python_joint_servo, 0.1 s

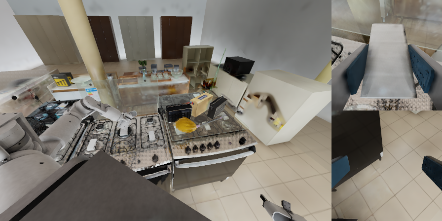R joints -100 78 101 -96 24 44 -14, 505 -413 -23, 72 1 -70, 2 -100 0, 94. L joints 7 50 57 -65 -36 51 -136, 585 762 92, 43 70 -57, 84 -54 -4, 44. Torso joints 368. Base. Head 28 38. Camera 49 25 771, 70 38 -60, 48 -88 0
right.servo_j([-1.742, 1.354, 1.756, -1.679, 0.422, 0.761, -0.251])
right.gripper.move(0.094)
left.servo_j([0.130, 0.869, 0.990, -1.134, -0.633, 0.890, -2.367])
left.gripper.move(0.044)
torso.move(0.368)
base.move(0.000, 0.000, 0.000)
head.move(0.487, 0.660)

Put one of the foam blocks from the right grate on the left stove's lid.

left.servo_j([0.116, 0.669, 0.970, -1.235, -0.565, 0.926, -2.396])
left.gripper.move(0.000)
